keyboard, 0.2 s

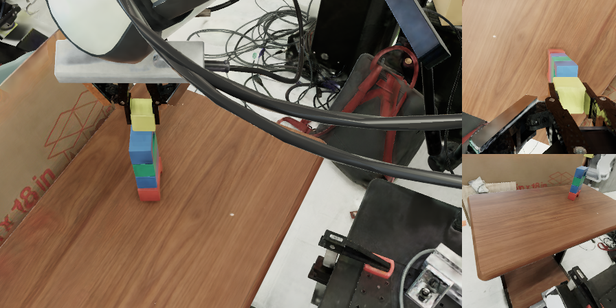R -109 533 463, -3 100 -1, -100 -3 -3, 29. Camera 707, 0 80 60, 100 0 0

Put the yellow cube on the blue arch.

> a5 f3 w2 q1 x29
